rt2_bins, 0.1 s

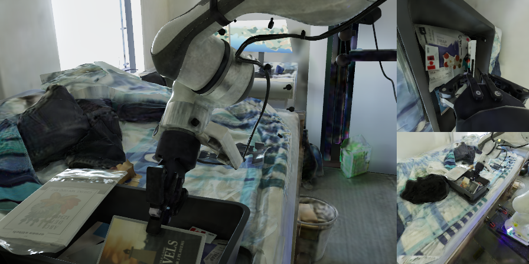R 469 30 147, -6 72 -69, 4 69 72, 21. Camera 206 490 521, 35 -86 -36, -92 -38 0

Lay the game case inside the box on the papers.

0 128 126 125 121 128 128 168
